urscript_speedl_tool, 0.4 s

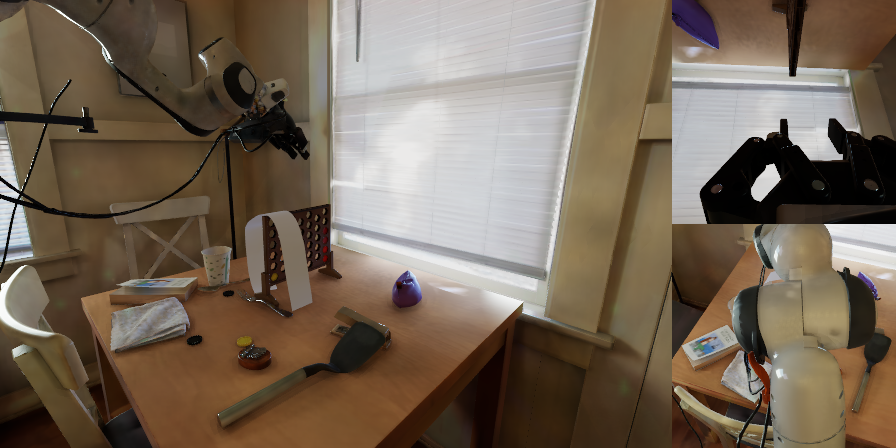R -105 26 971, 48 69 53, -74 1 67, 48. Camera 429, 0 23 97, 100 0 0

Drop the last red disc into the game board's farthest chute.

speedl(in_tool([0.000, -0.001, 0.006, -0.01, 0.00, 0.00]), a=5)
rq_move(114)
